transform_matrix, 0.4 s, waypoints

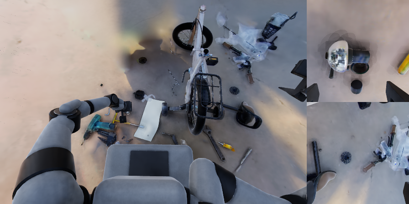R 380 -531 532, 69 11 -71, 67 -44 59, 89. L 452 183 60, 19 2 -98, -10 100 0, 64. Camera 89 -34 933, 43 1 -90, 0 -100 -1
right matrix: 0.248 0.675 0.695 0.380 0.892 -0.440 0.109 -0.531 0.379 0.592 -0.711 0.532; gripper: 0.089
left matrix: -0.977 -0.095 0.191 0.452 -0.092 0.995 0.023 0.183 -0.192 0.005 -0.981 0.060; gripper: 0.064

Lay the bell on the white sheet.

right matrix: 0.237 0.684 0.690 0.380 0.897 -0.427 0.116 -0.531 0.374 0.591 -0.715 0.533
left matrix: -0.977 -0.091 0.192 0.454 -0.089 0.996 0.018 0.183 -0.193 0.001 -0.981 0.058; gripper: 0.066
